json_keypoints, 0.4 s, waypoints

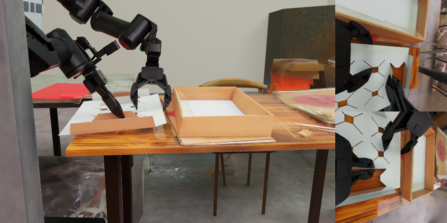R 286 140 27, 56 7 -83, 13 -99 1, 2. L 370 229 18, -1 -50 -86, -99 -11 8, 88. Camera 480 -831 292, -4 97 -25, 100 5 0
{"right": {"points": [219.7, 132.0, 126.6, 285.0, 150.7, 27.0, 287.8, 129.1, 27.2]}, "left": {"points": [371.7, 289.5, 121.9, 316.6, 223.2, 22.5, 423.7, 234.9, 14.0]}}

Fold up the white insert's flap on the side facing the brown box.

{"right": {"points": [222.0, 130.9, 126.7, 287.7, 148.3, 27.3, 290.2, 128.4, 27.5]}, "left": {"points": [358.5, 286.2, 138.8, 302.4, 219.4, 40.4, 409.1, 230.7, 30.8]}}
